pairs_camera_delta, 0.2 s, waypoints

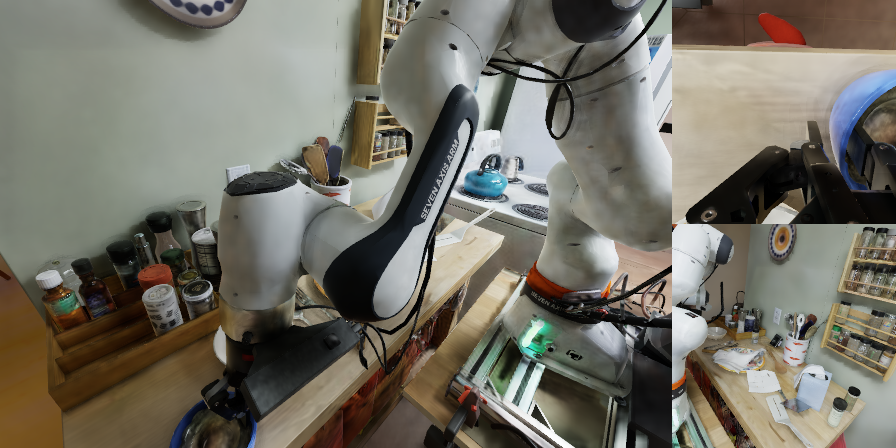R -120 272 396, -13 92 37, -69 18 -70, 26. Camera 473, 4 -88 -46

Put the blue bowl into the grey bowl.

position x=-3 y=-8 z=-1 rotation rx=+0.1 ry=-0.2 rz=+0.4 grip=-26
